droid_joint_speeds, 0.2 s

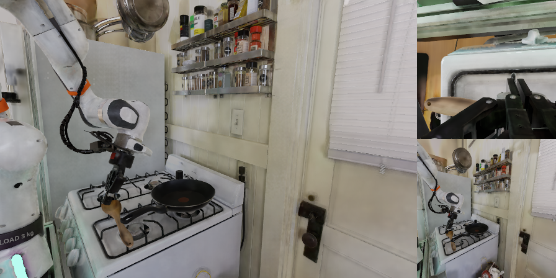R joints 24 -17 -11 -162 -10 117 24, 224 32 143, -43 -21 -88, 1 97 -23, 5. Camera 76 -645 464, 63 75 -17, 77 -64 3

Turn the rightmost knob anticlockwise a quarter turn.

[0.30, 0.63, 0.37, -0.09, 0.00, 0.29, 0.40, 0.97]
